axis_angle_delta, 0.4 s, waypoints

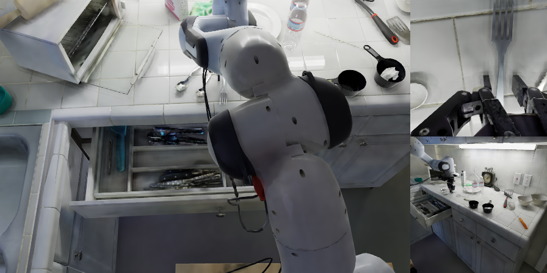R 677 149 228, -3 0 -100, 8 100 0, 29. Camera -16 209 1165, 46 0 -89, -1 -100 -1

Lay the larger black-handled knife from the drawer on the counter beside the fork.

position: -7.6 4.2 4.1; rotation: 0.01 -0.05 -1.00 18.7; gripper: 2.9
